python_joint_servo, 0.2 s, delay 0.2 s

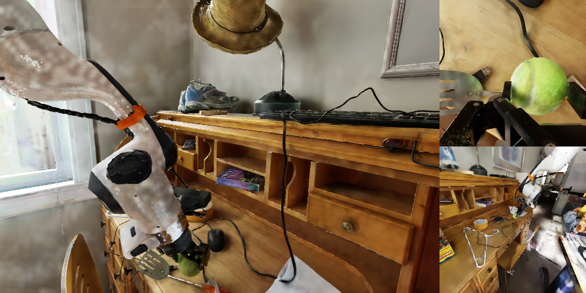R joints -43 32 11 -118 62 160 71, 555 -320 71, 49 15 -86, 30 -95 1, 59. Camera 222 -675 459, 77 61 -19, 62 -78 2
arm.servo_j([-0.742, 0.564, 0.190, -2.055, 1.083, 2.795, 1.232])
arm.gripper.move(0.059)

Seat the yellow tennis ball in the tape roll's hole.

arm.servo_j([-0.486, 0.551, 0.145, -1.995, 0.947, 2.842, 1.583])
arm.gripper.move(0.020)
